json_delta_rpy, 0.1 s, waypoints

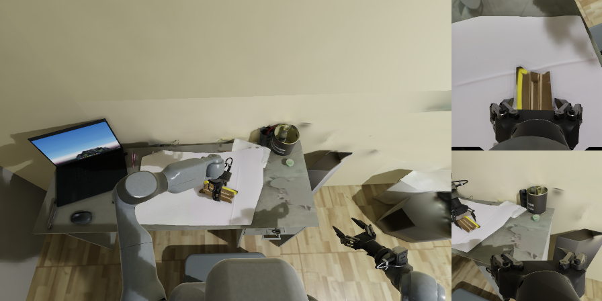R 291 -461 231, 75 30 -59, 35 -94 -3, 89. L 498 13 11, -6 -17 -98, -93 36 -1, 88. Camera 77 9 1194, 49 -1 -87, -1 -100 0

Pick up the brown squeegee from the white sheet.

{"left": {"position": {"x": 0.7, "y": -0.5, "z": -3.1}, "rotation": {"roll": 0.0, "pitch": 0.2, "yaw": -0.2}, "grip": 1.00}}
